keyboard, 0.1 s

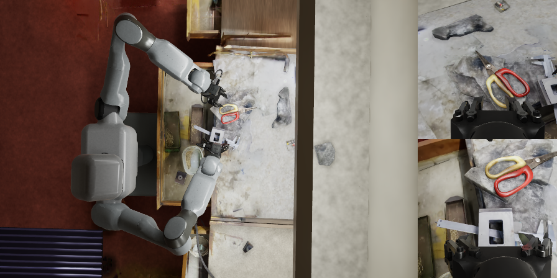R 79 1964 24, 10 90 42, 97 0 -22, 89. L 114 1887 197, 45 87 -21, -42 0 -91, 43. Camera 2004, 2 100 1, 100 -2 0

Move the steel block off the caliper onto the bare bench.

R> f1 w1
